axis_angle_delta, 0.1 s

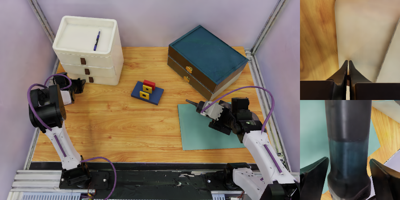R 256 -304 104, 60 16 -79, 77 -40 50, 71. L 502 395 35, 81 9 -58, 58 -4 81, 0. Camera -158 15 971, 50 2 -86, 1 -100 -1

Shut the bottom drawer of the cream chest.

right position: 0.7 0.9 0.2; rotation: 0.27 -0.46 0.85 4.1; gripper: 3.0
left position: 0.8 -0.4 1.0; rotation: 0.21 -0.95 -0.23 2.6
